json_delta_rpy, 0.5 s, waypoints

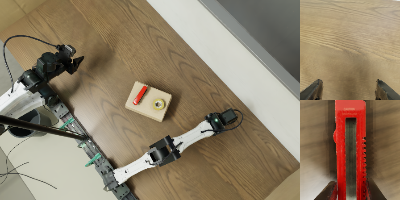R 571 -379 26, 29 -9 -95, -28 -96 0, 25. L 246 293 193, 86 18 -47, 21 -98 0, 44. Camera 215 -277 1225, 15 17 -97, 77 -64 0

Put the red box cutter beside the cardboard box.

{"right": {"position": {"x": -50.3, "y": 124.3, "z": 161.3}, "rotation": {"roll": -0.3, "pitch": -12.3, "yaw": 3.8}, "grip": 0.20}, "left": {"position": {"x": -0.1, "y": 0.0, "z": -0.2}, "rotation": {"roll": 0.0, "pitch": 0.1, "yaw": 0.0}}}
